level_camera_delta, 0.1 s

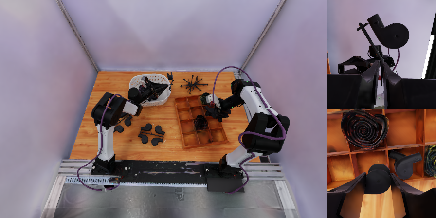R 287 727 395, -55 83 2, -5 -5 100, 40. L -1 641 538, 81 -23 54, -30 -95 5, 4. Camera 853, -2 86 51, 100 2 0

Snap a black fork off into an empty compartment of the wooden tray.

R503534480490495500460 L500500500500500500496
